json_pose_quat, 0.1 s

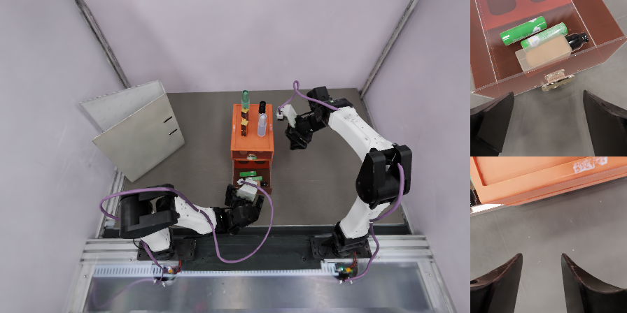R 361 -163 148, 17 55 -81, 95 -31 -1, 44. L 183 12 45, 84 -33 -43, -38 -93 -1, 80. Camera -155 30 924, 51 3 -86, -1 -100 -4
{"right": {"position": [0.361, -0.163, 0.148], "rotation": [0.182, -0.770, -0.560, -0.244], "gripper": 0.044}, "left": {"position": [0.183, 0.012, 0.045], "rotation": [0.096, 0.830, -0.166, 0.524], "gripper": 0.080}}

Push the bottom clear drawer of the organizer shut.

{"left": {"position": [0.213, 0.003, 0.044], "rotation": [0.107, 0.826, -0.178, 0.523]}}
